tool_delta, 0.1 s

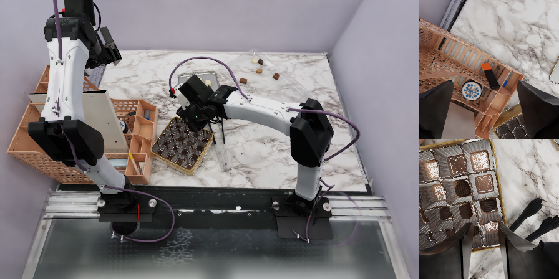R -54 721 456, -45 83 34, 59 -1 81, 31. L -352 546 568, -32 77 55, 87 0 50, 86. Camera 839, 0 88 48, 100 0 0

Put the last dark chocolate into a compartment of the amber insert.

R506580498492514503506 L500500500500500500500
